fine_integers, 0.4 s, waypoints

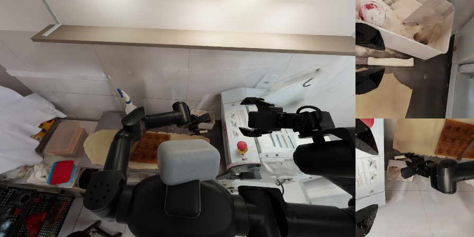R 347 -220 467, 59 35 -73, 77 3 63, 91. L 515 -100 40, 27 -38 -89, -95 -25 -18, 33. Camera -18 10 942, 57 5 -82, 8 -100 0
34746,-22044,46683,17622,20747,10118,9138,51546,-10005,4021,22843,-18388,6928,3287

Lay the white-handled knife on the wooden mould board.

34742,-22028,46655,17623,20743,10121,9240,51413,-9794,1774,22833,-18428,6747,2994
